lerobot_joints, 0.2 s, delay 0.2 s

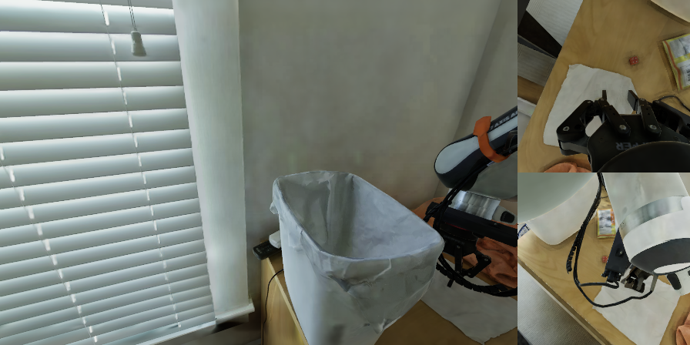R joints -15 25 -2 -119 20 130 34, 515 -110 54, -14 30 -94, 92 39 -1, 46. Camera 256 429 506, 88 -27 -39, -29 -96 -1
{"j1.pos": -15.1, "j2.pos": 25.3, "j3.pos": -2.2, "j4.pos": -118.9, "j5.pos": 20.2, "j6.pos": 129.6, "j7.pos": 33.8, "grip.pos": 52}

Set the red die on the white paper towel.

{"j1.pos": -11.0, "j2.pos": 23.2, "j3.pos": -0.5, "j4.pos": -121.3, "j5.pos": 19.4, "j6.pos": 130.7, "j7.pos": 38.9, "grip.pos": 52}
